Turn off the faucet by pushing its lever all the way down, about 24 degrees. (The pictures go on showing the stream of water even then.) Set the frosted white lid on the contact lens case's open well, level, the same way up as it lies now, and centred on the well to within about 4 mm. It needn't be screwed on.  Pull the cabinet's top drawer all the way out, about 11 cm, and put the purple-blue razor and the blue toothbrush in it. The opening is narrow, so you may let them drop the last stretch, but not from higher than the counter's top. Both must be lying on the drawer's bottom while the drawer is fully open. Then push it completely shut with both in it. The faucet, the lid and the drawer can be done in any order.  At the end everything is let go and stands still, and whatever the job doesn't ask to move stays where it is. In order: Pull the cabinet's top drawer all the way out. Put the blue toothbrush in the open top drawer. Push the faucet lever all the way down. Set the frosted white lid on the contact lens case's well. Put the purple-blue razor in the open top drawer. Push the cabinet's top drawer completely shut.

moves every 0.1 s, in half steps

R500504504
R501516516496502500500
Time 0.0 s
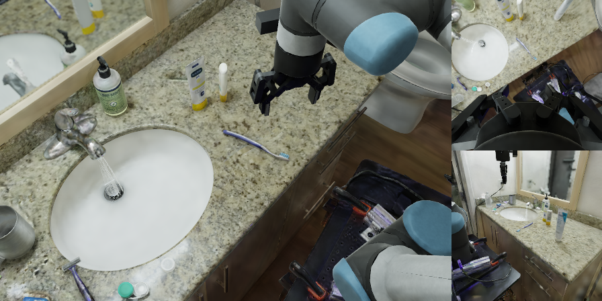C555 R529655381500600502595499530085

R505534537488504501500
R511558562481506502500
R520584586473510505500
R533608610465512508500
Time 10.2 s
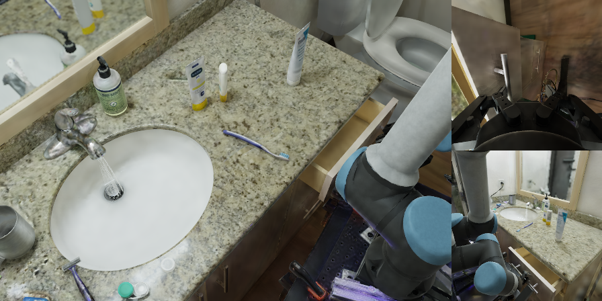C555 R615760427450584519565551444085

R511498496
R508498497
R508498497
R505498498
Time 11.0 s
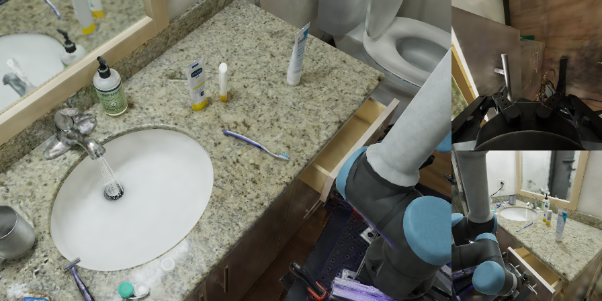C555 R616760427451585519566551444085

hold
R503500499
hold
R503500497
R503500497
R504500495
R504500495
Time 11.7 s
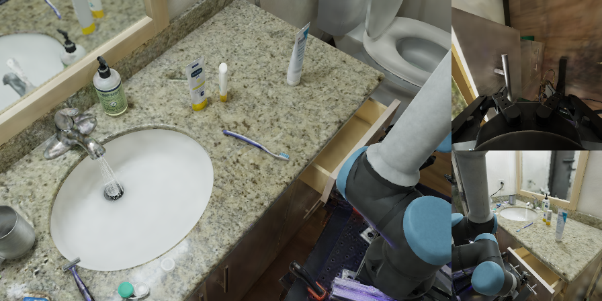C555 R616760427451585519566550444085

R504500495
R503500495
R503500495
R503500495
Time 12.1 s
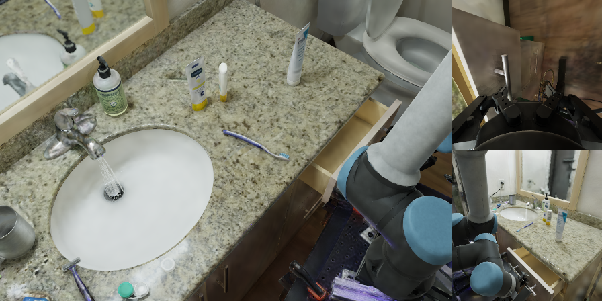C555 R617760426451585519566550444085

R503500495
R503500495
R502500496
R502500496
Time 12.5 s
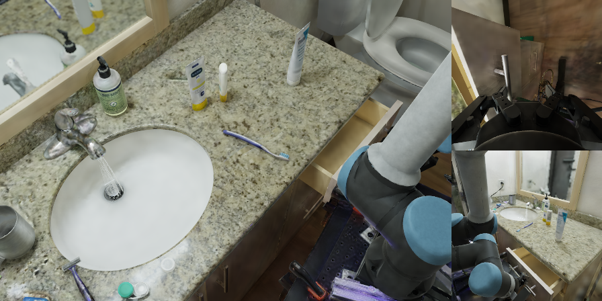C555 R618760426451585519566550444085

R502500496
R503500495
R503500495
R504500495
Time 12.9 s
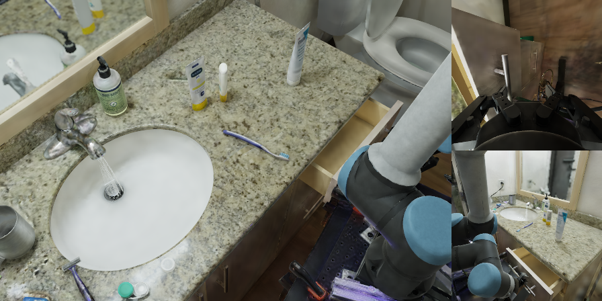C555 R618760425451585520566551444085

R500500500
hold
R499500502
hold
R497486503
R495472506
R492442507
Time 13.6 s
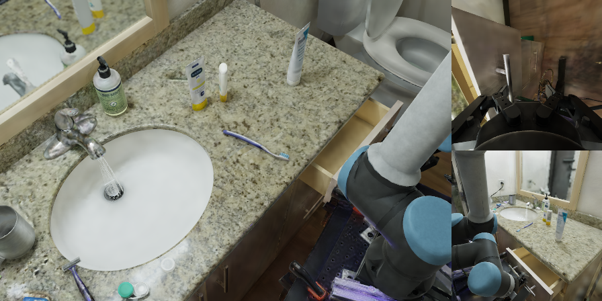C555 R618759425451585519566551444085

R491416509
R466394493500500500460
R441378475502500501460
R420368459502500501460
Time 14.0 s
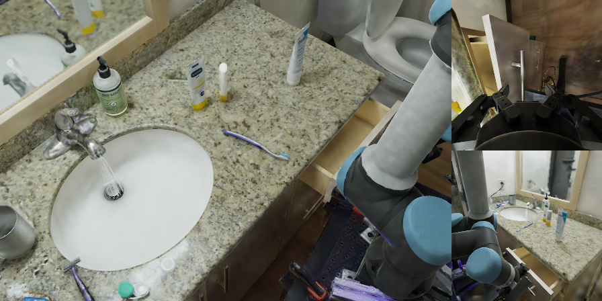C555 R615747425451585519566550444077

R404364447
R396364439500500500473
R416398452500500500488
R415398450
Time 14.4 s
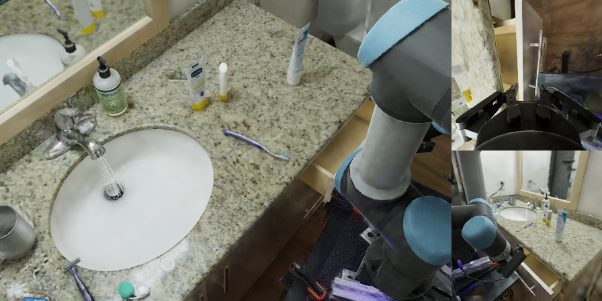C555 R604731418452585520566550445044

R437430464
R454452475
R472472485
R484486492
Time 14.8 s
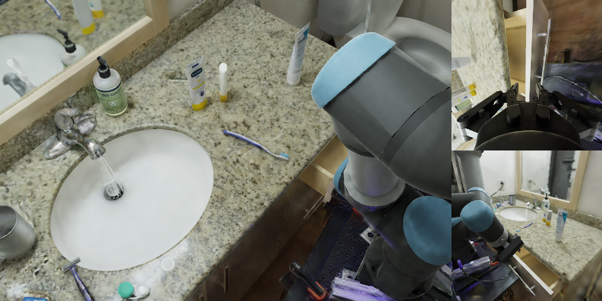C555 R599724415452585520566550445043

R490494498
R492498498
R495500502
R496500500
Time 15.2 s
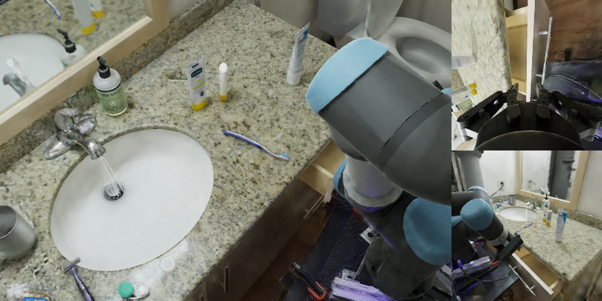C555 R598724414451585520566550445043

hold
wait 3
R499500502500498500500
R492500503499490497500
R482498505499480493500
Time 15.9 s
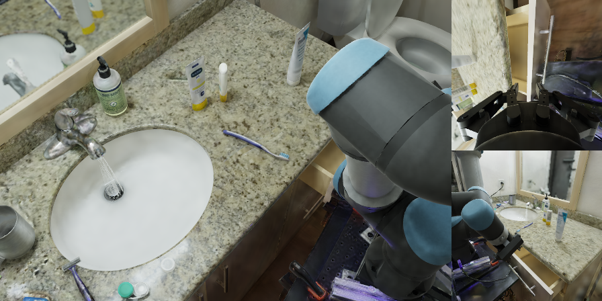C555 R597724414451585519567550445043

R468494507501466489500
R453492511500452485500
R438490515500438480500
R423486519502426477500
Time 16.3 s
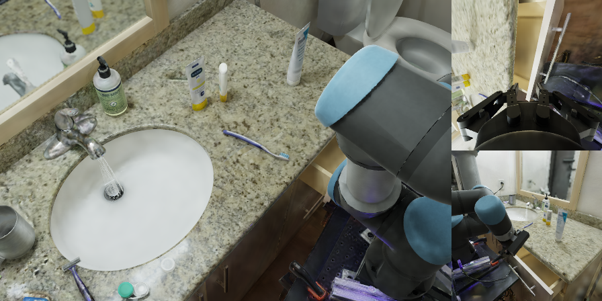C555 R591723415453588510578546458043

R408484523504414473500
R391482527507406470500
R375480528509398467500
R359480528513394466500
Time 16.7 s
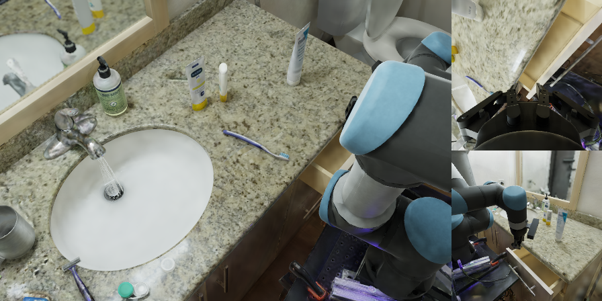C555 R579722418463593495593537492043

R343478524515390467500
R331478519517390468500
R319476511521390470500
R310476500522394471500
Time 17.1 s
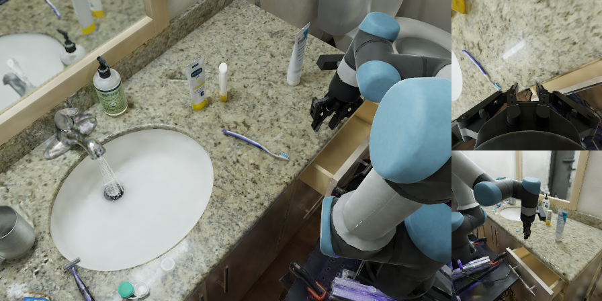C555 R559719420480597488590523536043

R306476490525398474500
R309476480523404478500
R317478472524412480500
R331480466523422484500
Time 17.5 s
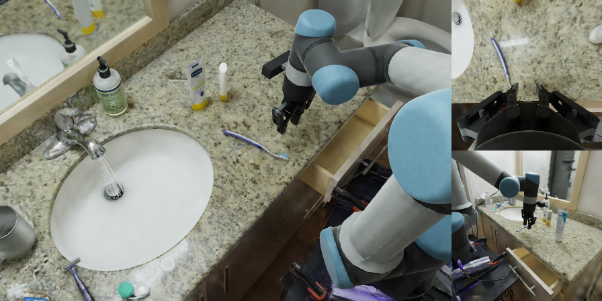C555 R536717418494599492570510571043

R352482462519432487500
R377484465516446490500
R410488471511460494500
R442492482508474497500
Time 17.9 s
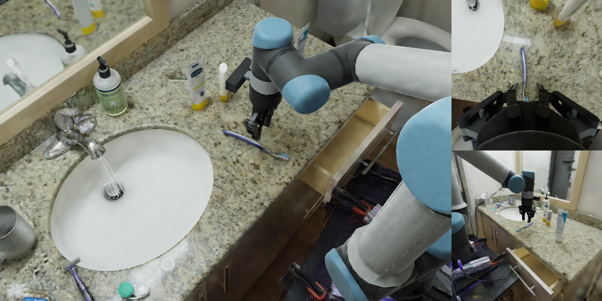C555 R521715413499600498551502586043

R467494491505486498500
R483496499503492499500
R492496503
R496498505
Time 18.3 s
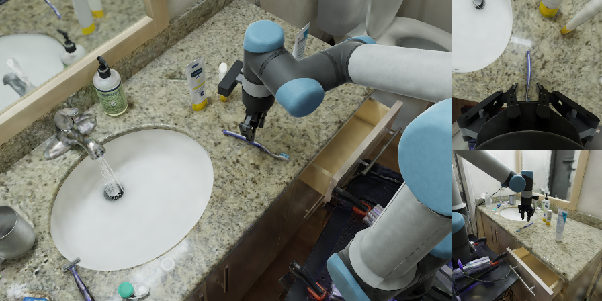C555 R518715412500600499547501588043

R498498504
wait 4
R502512501
R502524501500502500500
R502536501
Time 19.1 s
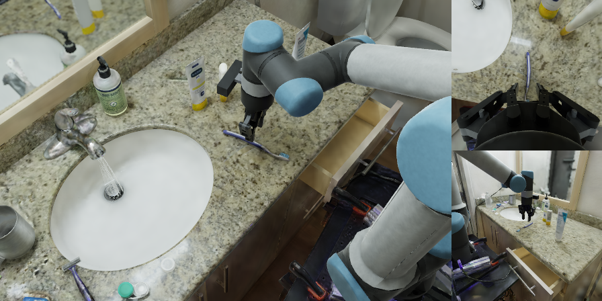C555 R517715413500600500546500589043

R504544502500504500500
R504538500
R504542500
R503544497
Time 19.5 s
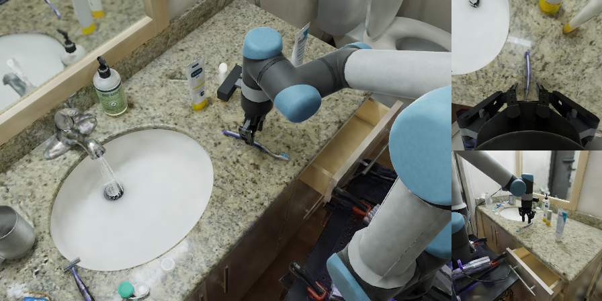C555 R517720413500600500547500588043

R503542497
R503540497
R503536497
R503528497
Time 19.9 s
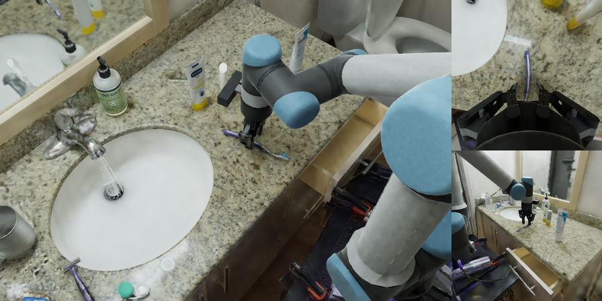C555 R517724413500600500547500588043

R503524497
R503516497
R503512497
R503508497
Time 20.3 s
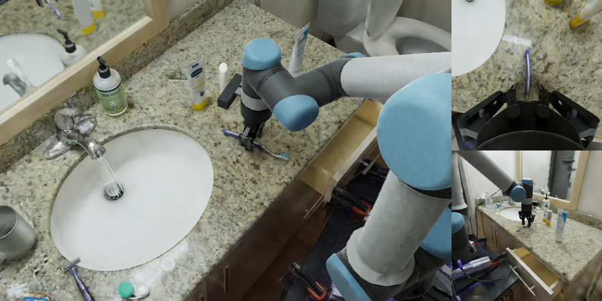C555 R517726413500600500547500588043

R503506499
R503506499
R503504499
R503504497500502500460
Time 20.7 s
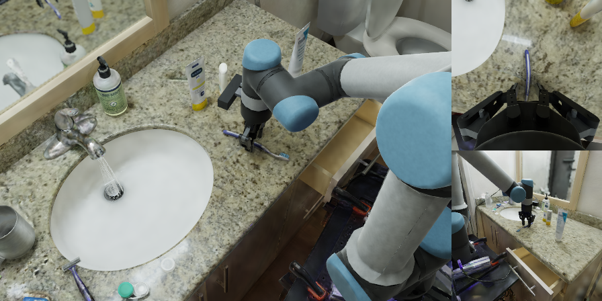C555 R518727413500600500547500588043

R502502496500502500460
R501502498500502500460
hold
R500498500500500500473
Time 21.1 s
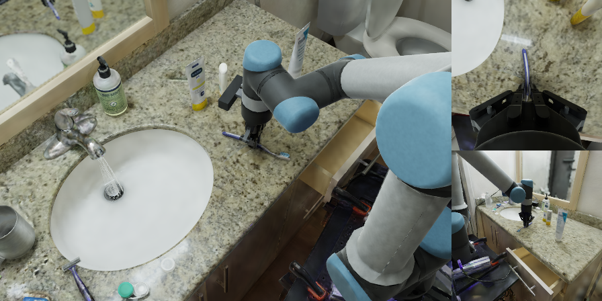C555 R518727413500600500548500588011

R500498500500500500488
R500498500500500500491
R500498500500500500491
R499498502500500500491
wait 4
R499488502
R500480500
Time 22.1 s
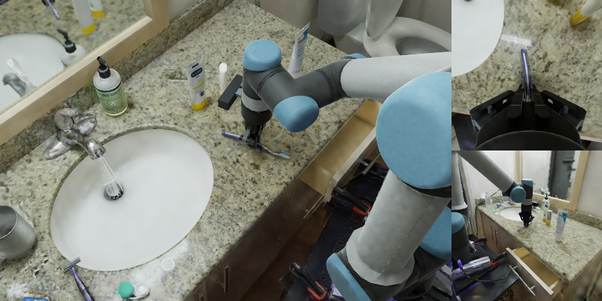C555 R518727413500600500548500588010

R521458503
R540440505
R558424509
R570416510
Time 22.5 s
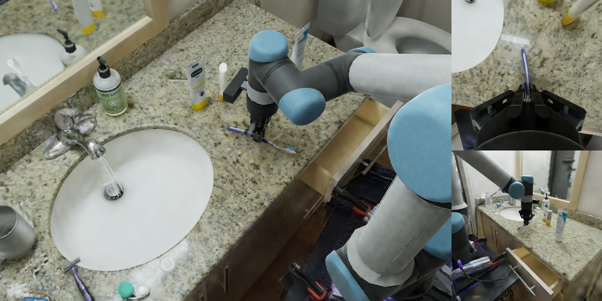C555 R522720414500600500548500587010

R558432509
R541454506
R523474502
R513486501
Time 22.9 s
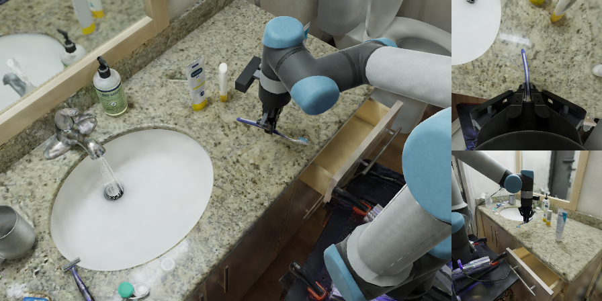C555 R527714415500600500549500587010

R504494500
hold
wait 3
R505502503500504500491
R522504510499518502491
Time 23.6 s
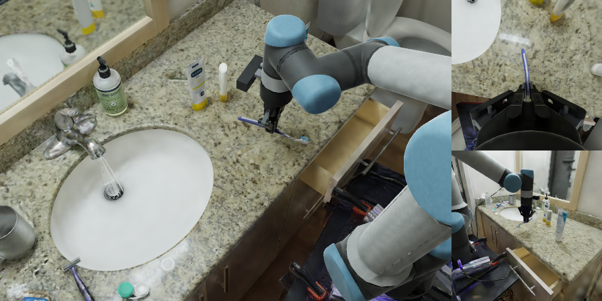C555 R528713415500600500549500587010

R545506521500538504491
R575510533499564506491
R605514540499588511491
R631518545499612513491
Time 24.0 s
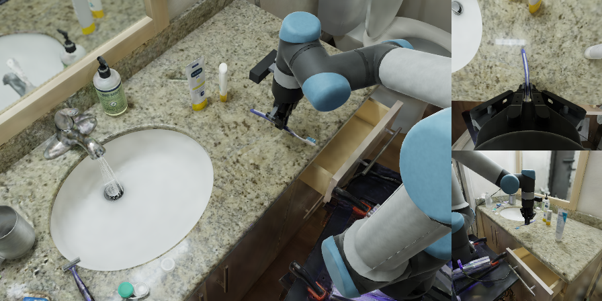C555 R536714419497600500567502574010

R653520545499630517491
R669524540498646519491
R676526533498654519491
R677526522497658521491
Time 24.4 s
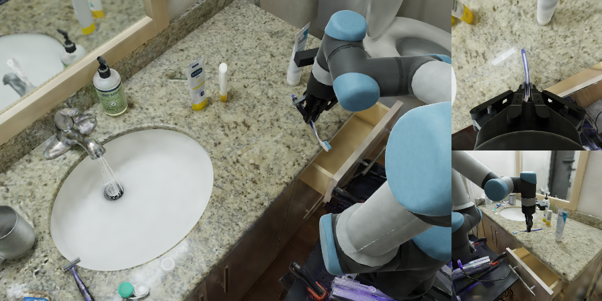C555 R553716424492600502594507533010

R672528514497656521491
R661526504497650521491
R647526497497640521491
R625524492498622519491
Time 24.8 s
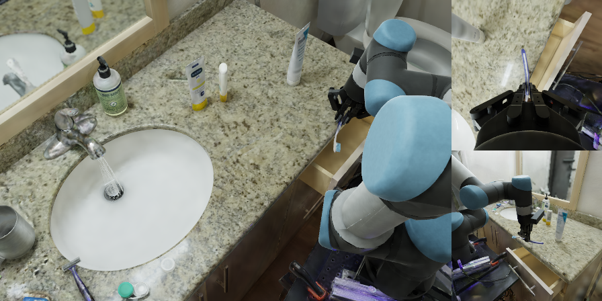C555 R576719426487599509592516464010

R602520490500602515491
R573516490499574513491
R545512492500548509491
R525508494500528504491
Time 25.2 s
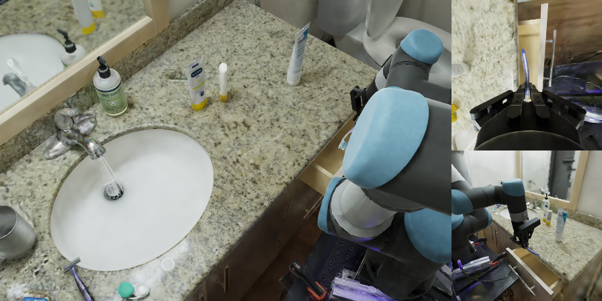C555 R586721425485598514573520435010

R511506496501514503491
R503504497499508502491
R501504498
R499504497
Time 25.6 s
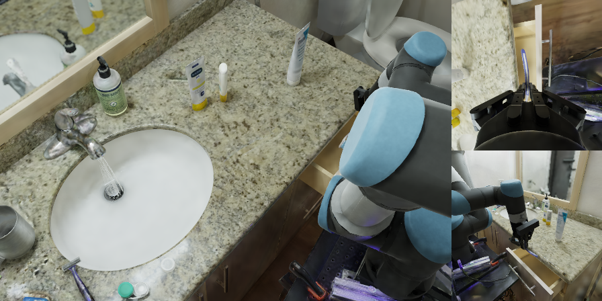C555 R587721424485598515570521432010

R499504497
R499504497
hold
hold
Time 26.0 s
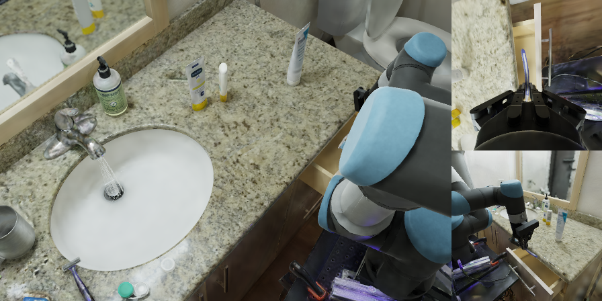C555 R587721424485598514569521431010

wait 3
R499510502
R499522502
R500534500
R500542500
R500536500
